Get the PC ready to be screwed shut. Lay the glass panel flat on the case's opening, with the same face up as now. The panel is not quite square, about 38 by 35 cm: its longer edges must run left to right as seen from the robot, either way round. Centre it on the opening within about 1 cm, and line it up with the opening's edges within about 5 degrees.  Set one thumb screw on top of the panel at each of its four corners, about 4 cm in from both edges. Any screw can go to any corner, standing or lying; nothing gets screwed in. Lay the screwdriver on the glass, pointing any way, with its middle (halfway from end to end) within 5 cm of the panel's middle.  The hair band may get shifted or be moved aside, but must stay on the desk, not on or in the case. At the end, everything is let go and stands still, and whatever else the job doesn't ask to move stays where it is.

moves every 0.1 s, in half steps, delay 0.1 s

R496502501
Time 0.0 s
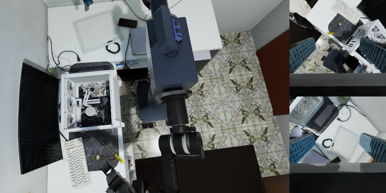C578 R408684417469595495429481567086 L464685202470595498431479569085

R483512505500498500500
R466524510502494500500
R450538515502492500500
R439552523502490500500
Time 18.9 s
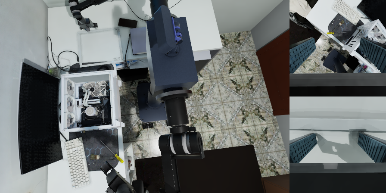C578 R373817476494593537401500484083 L464685202470595498431479569085

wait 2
R501506496
R502510492
R502508492
R502502492
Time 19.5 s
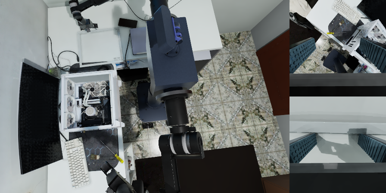C578 R374818476494593537401500484083 L464685202470595498431479569085

R502502490
R502502490
R504500491
R504500489
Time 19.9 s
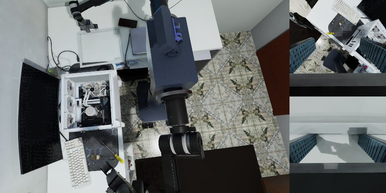C578 R374818473494593537401500484083 L464685202470595498431479569085

R503500493
R503500493
R503500493
R501502494
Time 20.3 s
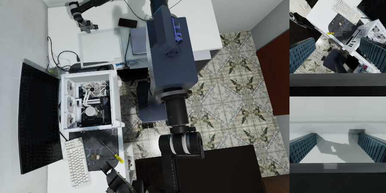C578 R375818473494593537401500484083 L464685202470595498431479569085

R501502496
R501500494
R502500492
R502500492
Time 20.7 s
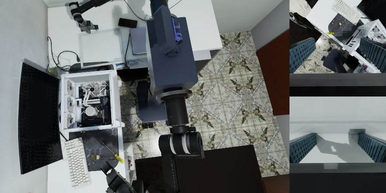C578 R375818472494593537401500484083 L464685202470595498431479569085

R501502494
R501502494
R503500493
R503500493
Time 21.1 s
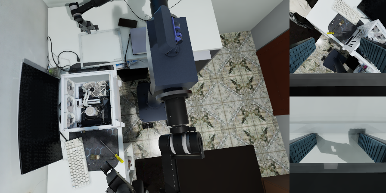C578 R375818471494593537401500484083 L464685202470595498431479569085

R501502494
R501502494
R502500492
R501500494
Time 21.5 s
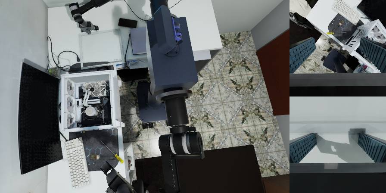C578 R376818471494593537401500484083 L464685202470595498431479569085

hold
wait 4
R502502488
R504502478
R503500472
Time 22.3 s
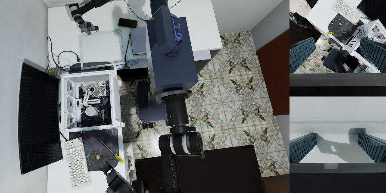C578 R376818469494593537401500484083 L464685202470595498431479569085

R504500470
R504500470
R503500474
R505500473500502500500
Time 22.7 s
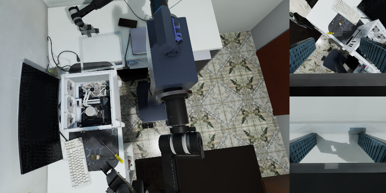C578 R377818463494593537401500485083 L464685202470595498431479569085

R506500471
R504502470
R505502474
R505500474
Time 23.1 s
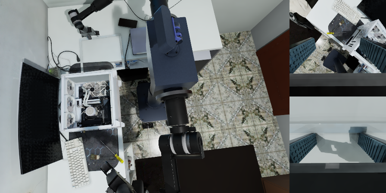C578 R378818457494592538401500486083 L464685202470595498431479569085

R505500473500502500500
R506500471
R505500473
R505500474
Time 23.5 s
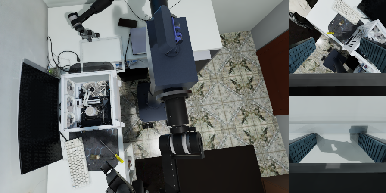C578 R379818452495592538401500487083 L464685202470595498431479569085

R505500474
R505502476500502500500
R504502478
R504500478
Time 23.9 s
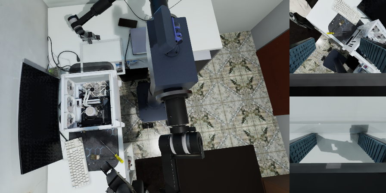C578 R381818448495592538401500488083 L464685202470595498431479569085

R503500486
R500496500
R498490508
R499482506500500500460
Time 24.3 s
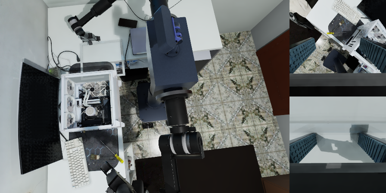C578 R381818446495593537401500487083 L464685202470595498431479569085

R499474504500500500460
R499472504500500500462
R499472506500500500482
R499480506
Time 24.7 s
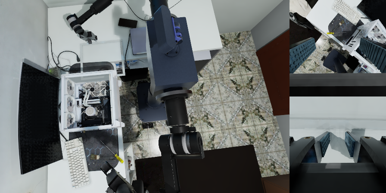C578 R381812446495593537401500486030 L464685202470595498431479569085

R499492504500502500505
hold
hold
hold
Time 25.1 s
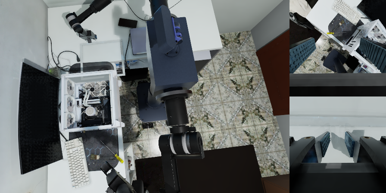C578 R381811446495593537401500487033 L464685202470595498431479569085

hold
R502500502502500500500
R509500506508500502500
R516498511514502503500
R522496514517502505500
R524492515522500510500
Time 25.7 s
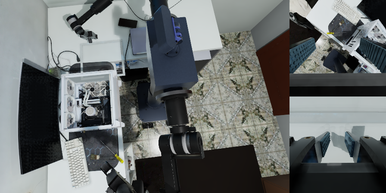C578 R384810448493589545401498488033 L464685202470595498431479569085

R524484515526500513500
R517474516527502519500
R509466508525500527500
R504456499524498533500
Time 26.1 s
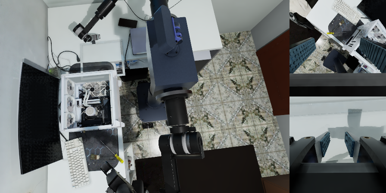C578 R387805451481577561402485489033 L464685202470595498431479569085

R498444487521498539500
R492434478517498546500
R490426466510498551500
R490422455504496554500
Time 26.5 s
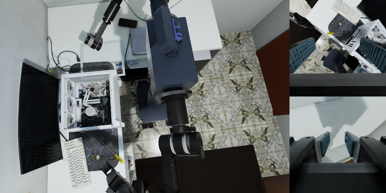C578 R386791446457558570413453485033 L464685202470595498431479569085

R494418450499496555500
R500416447494496552500
R503418445488494551500
R506424450485496546500
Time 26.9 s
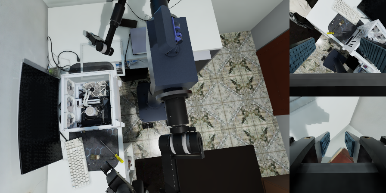C578 R385772435435538566440421487033 L464685202470595498431479569085

R510432457484496540500
R511442465488496532500
R511458476490498522500
R507476487493500513500
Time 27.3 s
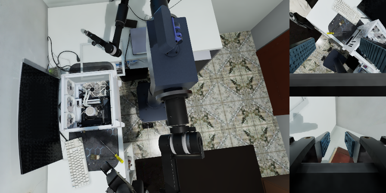C578 R387760427426528561461408495033 L464685202470595498431479569085

R501490496497500506500
hold
hold
hold
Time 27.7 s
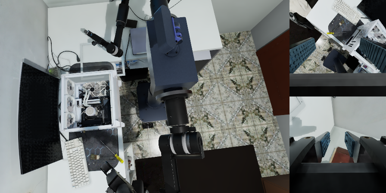C578 R388759427426527561463407496033 L464685202470595498431479569085

hold
R502504498
R505512497502498502500
R509524496501498504500
R516536491500496508500
R523546486502494509500
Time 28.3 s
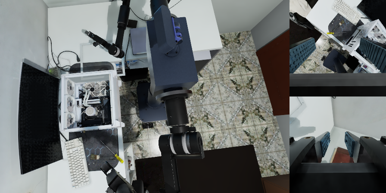C578 R390763426423524560467406495033 L464685202470595498431479569085

R534556482502492509500
R543562476502488511500
R555566470502486511500
R567566462500484510500
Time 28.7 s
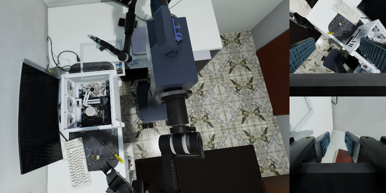C578 R398776421417516554476403492033 L464685202470595498431479569085

R576564454498482510500
R587562450497480507500
R597556443497478507500
R606550437495476507500
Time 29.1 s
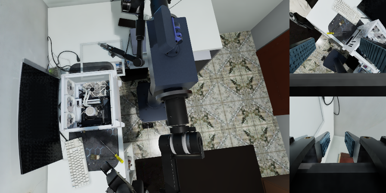C578 R416788411409510541485402491033 L464685202470595498431479569085

R611540434493474505500
R613532434491476502500
R610524436489478502500
R601516440490480500500
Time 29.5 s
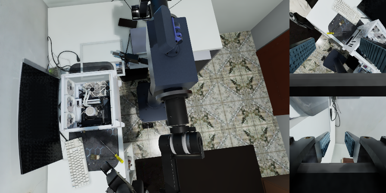C578 R439795397403509523490401496033 L464685202470595498431479569085

R590510446492482500500
R576506456492486500500
R555502468494490499500
R530500481496494499500
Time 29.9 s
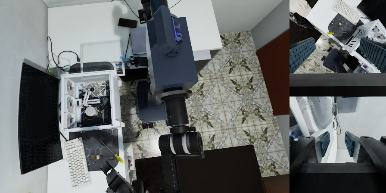C578 R455796387401510512490400500033 L464685202470595498431479569085

R512500492
hold
hold
hold
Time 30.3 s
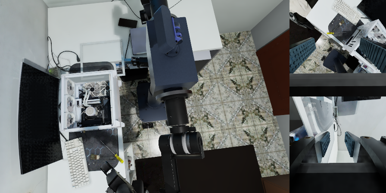C578 R456796386401510511490401501033 L464685202470595498431479569085

hold
R500506500
R502520498
R502538498
R500548500502500502500
R498552502
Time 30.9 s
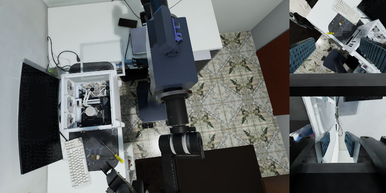C578 R457804386401509510491400501033 L464685202470595498431479569085

R496552501502502502500
R495546503
R495536505500502502500
R495524507
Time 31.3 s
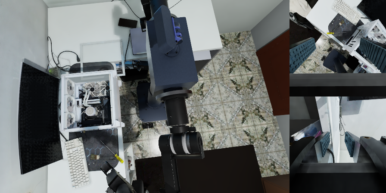C578 R456814388401508512492400501033 L464685202470595498431479569085

R496512501
R498506500
hold
hold
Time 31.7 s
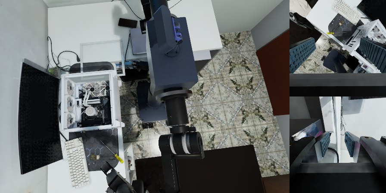C578 R456816388401508512492400501033 L464685202470595498431479569085

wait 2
R460502506501502504500
R385504516502506511500
R368498517502506511500
R431494507501504506500
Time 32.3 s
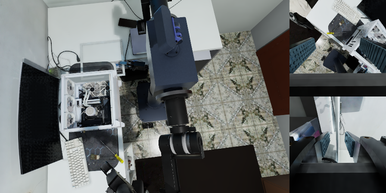C578 R437816390401502515498400500033 L464685202470595498431479569085

R485498501
hold
hold
hold
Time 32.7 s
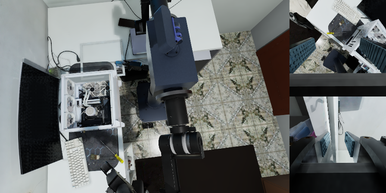C578 R436816390401501515499400500033 L464685202470595498431479569085

R500498500500500500467
R500498500500500500467
R500500500500500500479
hold
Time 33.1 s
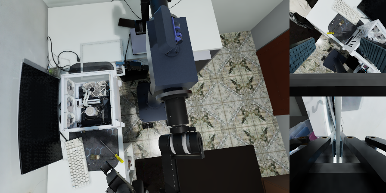C578 R436815390401501515499400500004 L464685202470595498431479569085

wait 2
R500496498
R500484498502496502497
R502468498503494507496
R505450497506492511496
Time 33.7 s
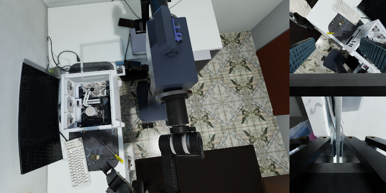C578 R437814390401501513499400500004 L464685202470595498431479569085

R506430499508492514496
R509416504507492516496
R511402508506492520496
R511392514506494520496
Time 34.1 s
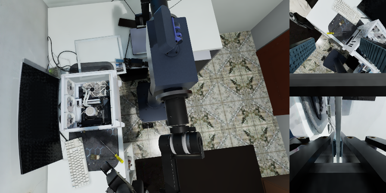C578 R438797390401489507510401495004 L464685202470595498431479569085

R515386519504496519496
R516382523504498519496
R515386525504498519496
R514396523501500516496
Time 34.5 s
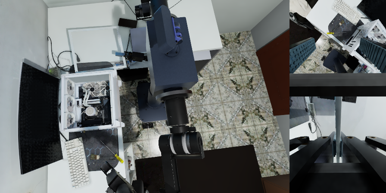C578 R441772394403476504524403492004 L464685202470595498431479569085

R512410521501502515496
R511430518502500513496
R506458511501500506496
R503484505
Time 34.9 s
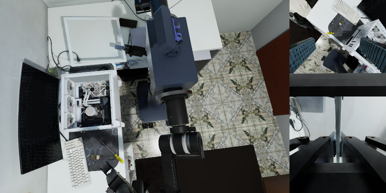C578 R443758398405468504531405491004 L464685202470595498431479569085

R502494500
R500496500
R500496500
R502496500
R500496500
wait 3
R498496498500498502496
R490490488497494506496
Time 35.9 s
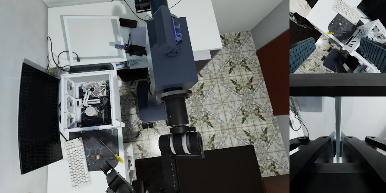C578 R443757398405468504532406492004 L464685202470595498431479569085

R480480476492486509496
R472470466489478514496
R468462457486470518496
R466454446486464518496
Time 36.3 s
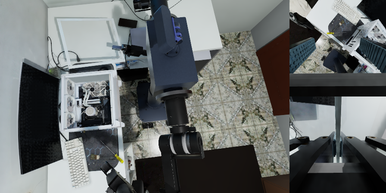C578 R438751391409458492541409506004 L464685202470595498431479569085

R465450438488460518496
R469448431488454518496
R473446428490450518496
R478450424495448517496
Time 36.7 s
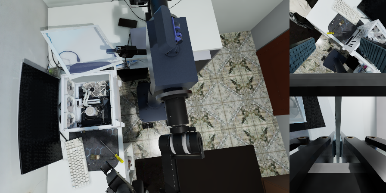C578 R431740376423445467546417530004 L464685202470595498431479569085

R482456423499446514496
R488464426504444509496
R491474433511446506496
R492486437515450505496
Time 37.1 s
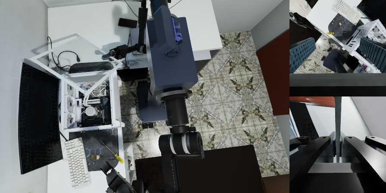C578 R429733359448442437535419547004 L464685202470595498431479569085

R492498446518454501496
R486508457523458498496
R480516466527464495496
R474522477529472496496
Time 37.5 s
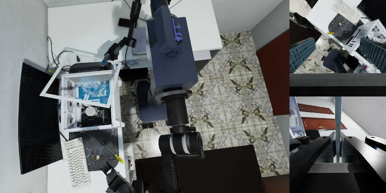C578 R427735348472456415517410541004 L464685202470595498431479569085

R468528488530478494496
R462528497530484492496
R456528506530488492496
R455524514526494493496
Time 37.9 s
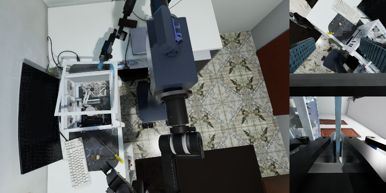C578 R420742347483479404506402520004 L464685202470595498431479569085

R454520517524498494496
R456516518520500494496
R462510515515502497496
R471506513509502496496
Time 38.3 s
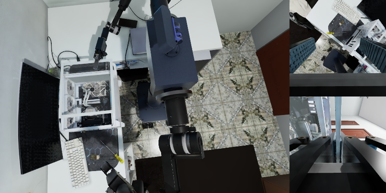C578 R411747350483495402502400504004 L464685202470595498431479569085

R482500509
R493496503
R498496500
R498496500
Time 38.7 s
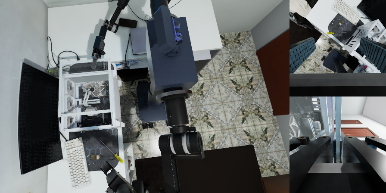C578 R409748351483497402501400502004 L464685202470595498431479569085

R498496500
R498494500
R498496500
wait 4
R502508500
R506522501502498500496
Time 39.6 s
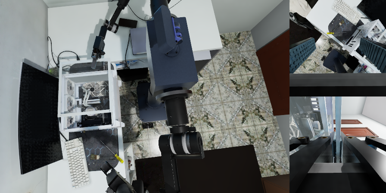C578 R409748351483497402500400503004 L464685202470595498431479569085

R506526501
R504514501
hold
hold
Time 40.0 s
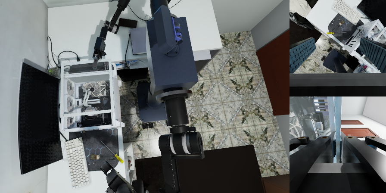C578 R410751352483498401500400502004 L464685202470595498431479569085

hold
hold
R500500500500500500524
R500500500500500500524
R500500498500500500520
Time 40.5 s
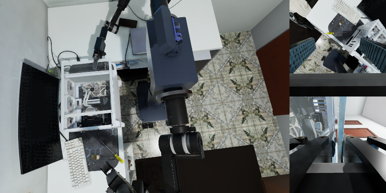C578 R410750351484496401501400504024 L464685202470595498431479569085

hold
hold
hold
R473504523500502500500
R418506578498510500500
